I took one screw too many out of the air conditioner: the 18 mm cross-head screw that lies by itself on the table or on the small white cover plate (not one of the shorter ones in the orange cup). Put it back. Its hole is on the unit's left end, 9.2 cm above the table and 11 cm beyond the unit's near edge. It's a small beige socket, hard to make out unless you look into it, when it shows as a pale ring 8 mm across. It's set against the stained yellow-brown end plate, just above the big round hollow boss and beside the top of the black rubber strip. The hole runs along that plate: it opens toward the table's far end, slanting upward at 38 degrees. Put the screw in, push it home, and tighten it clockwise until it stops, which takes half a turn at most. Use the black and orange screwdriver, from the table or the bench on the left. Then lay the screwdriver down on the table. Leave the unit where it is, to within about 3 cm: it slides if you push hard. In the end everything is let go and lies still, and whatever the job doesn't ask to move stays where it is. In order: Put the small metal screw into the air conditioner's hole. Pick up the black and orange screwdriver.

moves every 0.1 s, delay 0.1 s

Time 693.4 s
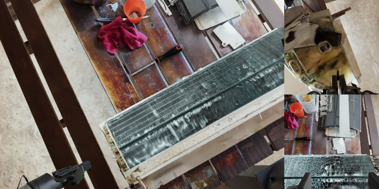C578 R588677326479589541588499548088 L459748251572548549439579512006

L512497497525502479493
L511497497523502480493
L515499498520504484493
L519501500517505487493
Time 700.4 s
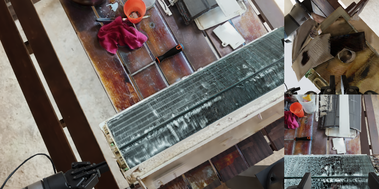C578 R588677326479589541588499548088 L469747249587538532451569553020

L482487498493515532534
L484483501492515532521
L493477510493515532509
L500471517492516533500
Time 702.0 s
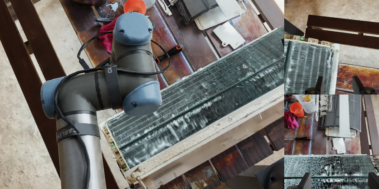C578 R588677326479589541588499548088 L482724303476594475442506581048

L535518561497506514500
L539524556498505510500
L544530550498503506500
L547532548498503505500
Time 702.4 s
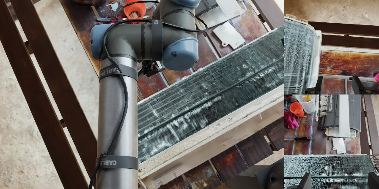C578 R588677326479589541588499548088 L496732325461588474447502585048

L546534543499502504500
L543535541500502504500
L534536531
L527537523
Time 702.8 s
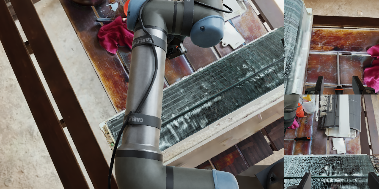C578 R588677326479589541588499548088 L511745340456586474449500586048

L518532512
L514527508
L507515503
L503506502
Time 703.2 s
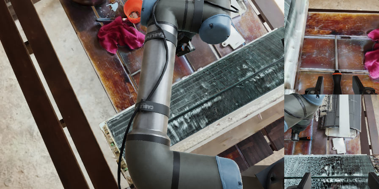C578 R588677326479589541588499548088 L516755344456586474449500586048

hold
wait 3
L500508501
L500516501
L499526500
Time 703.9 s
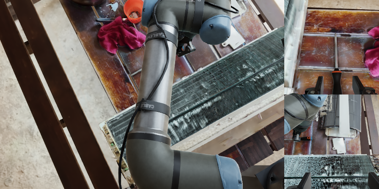C578 R588677326479589541588499548088 L516757344456586474449500586048

L499530500
L499530500
L498527500499501500500
L498522500
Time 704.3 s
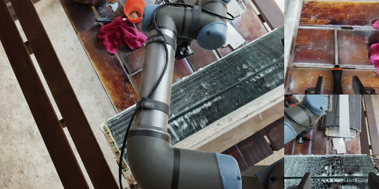C578 R588677326479589541588499548088 L516767344456586474449500586048

L499519500
L499514500
L499511499
L499508499
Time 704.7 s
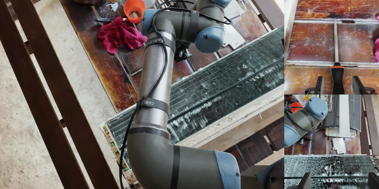C578 R588677326479589541588499548088 L516773344456586474450500587048

L499508499
L499508500
L499509500
L499506500
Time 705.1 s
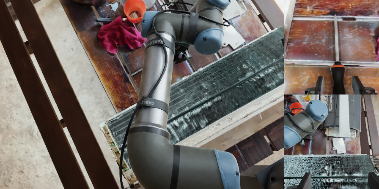C578 R588677326479589541588499548088 L516776344456586474450500587048

L499503500
hold
hold
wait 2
L500500500500500501460
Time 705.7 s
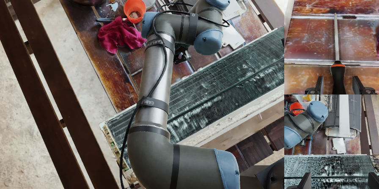C578 R588677326479589541588499548088 L516776344456586474450500587048

L500500499500500500460
L500500500500500500460
L501500500500500500469
L500499500500499500476
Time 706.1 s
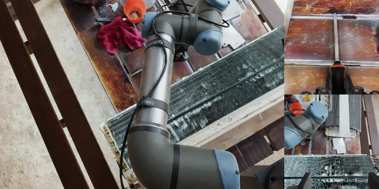C578 R588677326479589541588499548088 L516776344456586474450501587024

L500500500500500500476
L500500500500500500476
hold
hold
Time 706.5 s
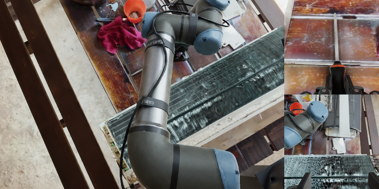C578 R588677326479589541588499548088 L516776344456586474450500586023

hold
hold
L500493500
L500487500
L500475500
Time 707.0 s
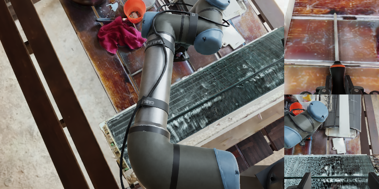C578 R588677326479589541588499548088 L516775344455585473450501586023

L501467501
L500464501
L500467501
L500479500
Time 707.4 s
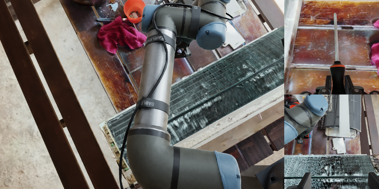C578 R588677326479589541588499548088 L516764344456586473450501586023

L500490500
L500498500
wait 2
L493487497502496498490
L485475494504492496490
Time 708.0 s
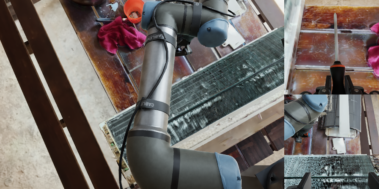C578 R588677326479589541588499548088 L516761344456586474449500586023

L475458491506486494490
L470451489507484493490
L463447485508481492490
L459449481508479491490
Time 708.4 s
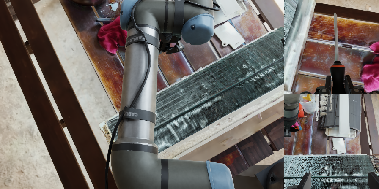C578 R588677326479589541588499548088 L503741339471592474431498572023

L452463473509476489490
L449476466510475488490
L445487460511474488490
L445488460511474489490
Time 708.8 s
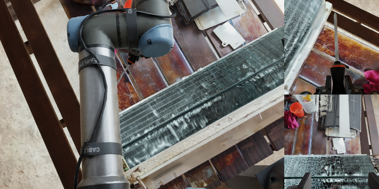C578 R588677326479589541588499548088 L487733328489597480413501550023

L445490459511474489490
L445490459511475489490
L445490459510475489490
L445490460510475489490
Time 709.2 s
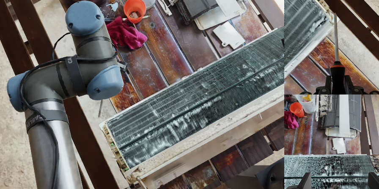C578 R588677326479589541588499548088 L467729312507599493402509520023

L448491457511474488490
L451491454511473488490
L476496446510475489490
L499501440509478491490
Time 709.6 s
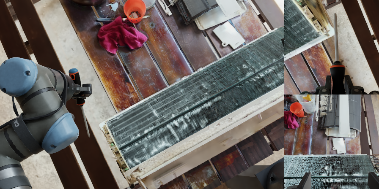C578 R588677326479589541588499548088 L450726294521597512403522489023

L520507443507483493490
L524508451506487494490
L528511469503492496490
L529513480502496498490
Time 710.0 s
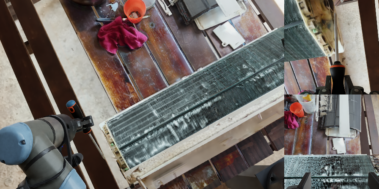C578 R588677326479589541588499548088 L459729276525594524409531474023

L523511493
L518509495
L509504499
L505502499
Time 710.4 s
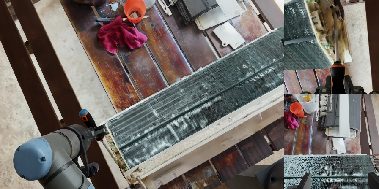C578 R588677326479589541588499548088 L466733274525594524409531473023

hold
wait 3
L502501500504506492490
L504502500508511485490
L502503499511516480490
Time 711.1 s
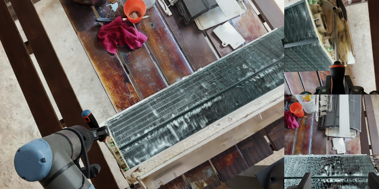C578 R588677326479589541588499548088 L467733274535590527410540481023

L502503498511517481490
L500501499507511488490
L500500500503504495490
hold
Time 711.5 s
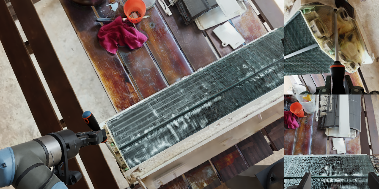C578 R588677326479589541588499548088 L468733273553580529417556498023

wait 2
L500501500
L501502500
L501503499500501500490
L501503498
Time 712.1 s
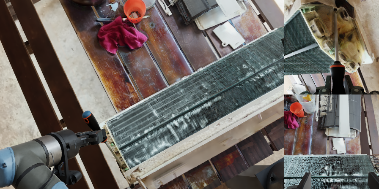C578 R588677326479589541588499548088 L468734273553580529417556498023

L501502498
L501502498
L501502498
L501502498
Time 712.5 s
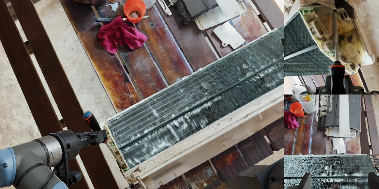C578 R588677326479589541588499548088 L469734273553580529417556499023

L501501498
L501501498
L501501498503504495490
L501501498506509490490
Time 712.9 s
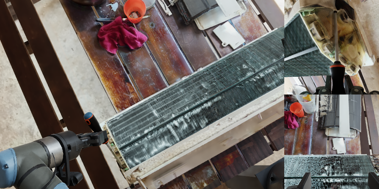C578 R588677326479589541588499548088 L469735272554579529418557500023

L501500499508512487490
L501500499508512487490
L501500499507512487490
L500500499507512486490
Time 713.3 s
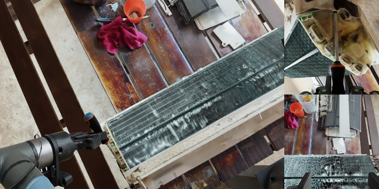C578 R588677326479589541588499548088 L469734272571565527430568519023

L501500499507513486490
L500500499508512486490
L501500499508512487490
L500500498508512487490
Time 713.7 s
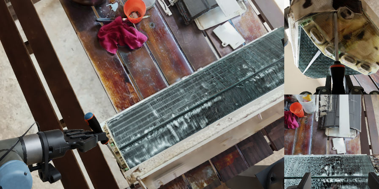C578 R588677326479589541588499548088 L470734272584549521447576537023

L501500499508513487490
L501500498508513486490
L501501499508513486490
L501500498507512486490
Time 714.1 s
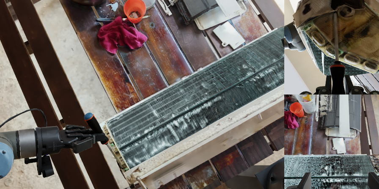C578 R588677326479589541588499548088 L470734272594532511467579552023

L501500498507512487490
L501500498508512487490
L500500499508513487490
L500501499508513486490
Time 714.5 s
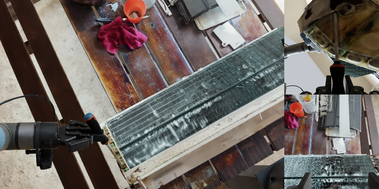C578 R588677326479589541588499548088 L470733271599516499489576564023

L500501499508513486490
L501500498508512486490
L501500499505508492490
L500501499502504497490
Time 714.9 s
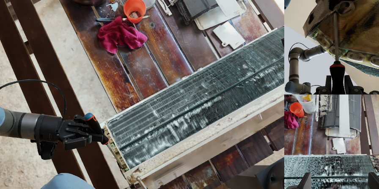C578 R588677326479589541588499548088 L470733271599500485510570571023

hold
hold
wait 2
L500501499502504495490
L500501499505508491490
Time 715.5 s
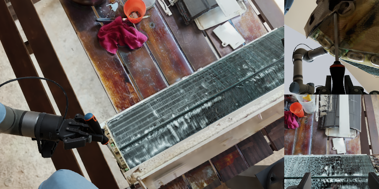C578 R588677326479589541588499548088 L470733271599500484512569571023

L500500499507512487490
L501500499508512487490
L500500499508512487490
L500501499507511488490
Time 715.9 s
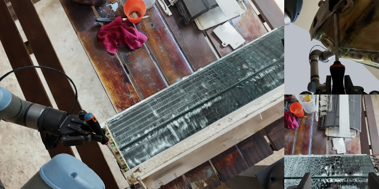C578 R588677326479589541588499548088 L470733271594487469533558575023

L500501499507512488490
L500501498507512487490
L500501498508512487490
L499501498507511487490
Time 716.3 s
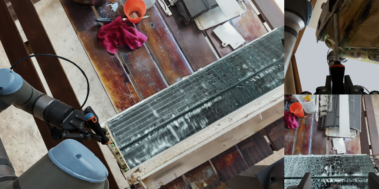C578 R588677326479589541588499548088 L470733270585476454552544573023

L500501499505507492490
L500501500502503497490
hold
hold
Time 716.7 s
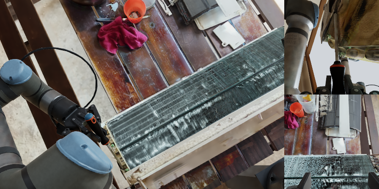C578 R588677326479589541588499548088 L470733270581473448559537572023

hold
hold
L500501500497496505490
L500501500494491510490
L500501500492488513490
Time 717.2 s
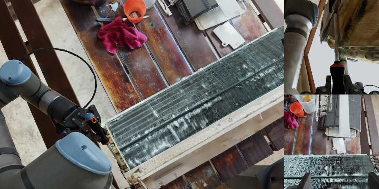C578 R588677326479589541588499548088 L470733270585475453553543573023

L500501501493488513490
L500501501493489513490
L500500501493489513490
L500499502495492508490
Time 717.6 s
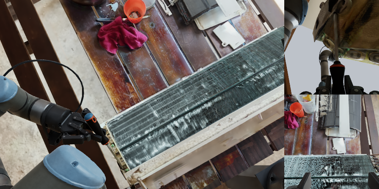C578 R588677326479589541588499548088 L470733271594486468534558574023

L499498503498496504490
L499497504497496504490
L498496504496493508490
L498496505494490511490
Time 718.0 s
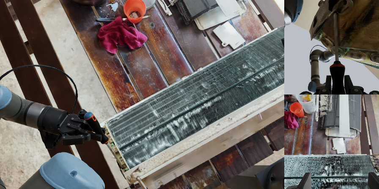C578 R588677326479589541588499548088 L470733272596492475524563573023

L498496504493489512490
L499497503495493508490
L499498500498497503490
hold
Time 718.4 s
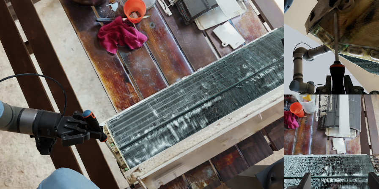C578 R588677326479589541588499548088 L469732273599501485511570571023

hold
hold
hold
L492494505500500504490
L484488510500501507490
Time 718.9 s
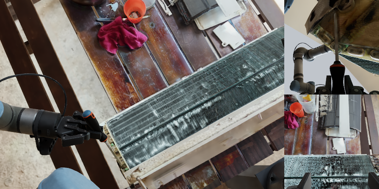C578 R588677326479589541588499548088 L468731273599501484511570571023

L474481521500502515490
L471477528500503521490
L481485535500504529490
L494496536500504533490
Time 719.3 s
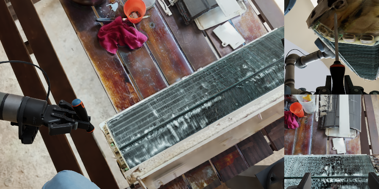C578 R588677326479589541588499548088 L458725282595525481495571570023

L503504538500505536490
L503504538500505536490
L504504538500505535490
L504504538500504535490
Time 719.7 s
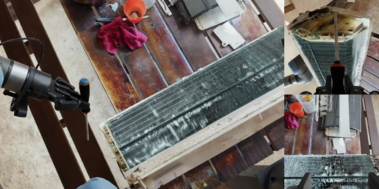C578 R588677326479589541588499548088 L459727296573564475469564570023

L508506537500504536490
L512509537500505536490
L525517534500505535490
L535523533500505535490
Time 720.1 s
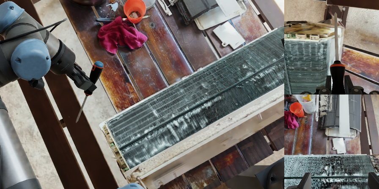C578 R588677326479589541588499548088 L463731310536589470447545572023

L543530531499504535490
L543530531499505535490
L544533531500505534490
L545534532500505533490
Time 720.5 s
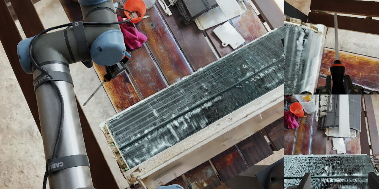C578 R588677326479589541588499548088 L478742322492594467437520575023

L546541529500503526490
L546545527500502519490
L539547521500501512490
L534544518500501509490
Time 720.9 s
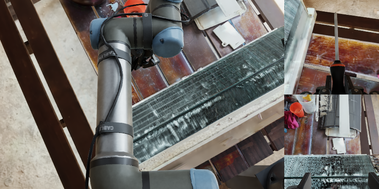C578 R588677326479589541588499548088 L494758332465588467436503577023

L521540511500501505490
L513536507500501503490
L503527502
L502521500
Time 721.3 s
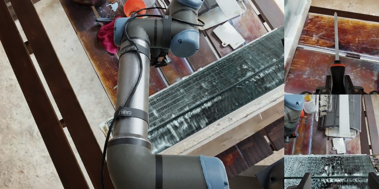C578 R588677326479589541588499548088 L500771336460586467437500578023

L500513499
L500510500
L500508500
L500508500
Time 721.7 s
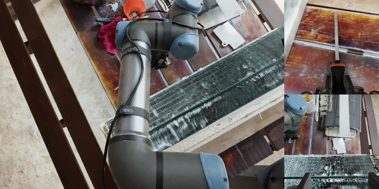C578 R588677326479589541588499548088 L500774336460586467437500578023

L500505500
L500503499
hold
hold
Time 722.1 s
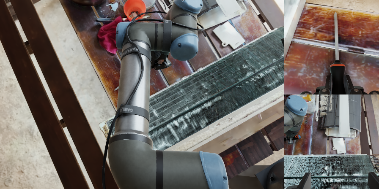C578 R588677326479589541588499548088 L500776335460586467437500578023

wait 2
L500500500500500500520
L500500500500500500520
L500500500500500500520
L500500500500500500512
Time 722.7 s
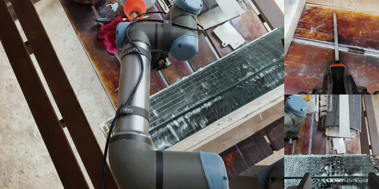C578 R588677326479589541588499548088 L500776335460586467437500578043

hold
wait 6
L500489500
L500478500
L500458501
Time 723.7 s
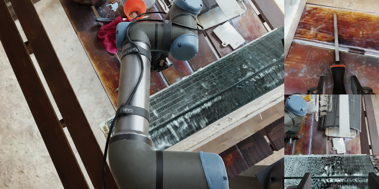C578 R588677326479589541588499548088 L500773335460586467437501578043

L500446501
L500442501
L500446501
L500457501
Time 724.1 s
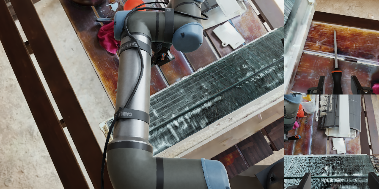C578 R588677326479589541588499548088 L500755335460586467437501578043

L500465501
L500481500
L500490501
L500497500
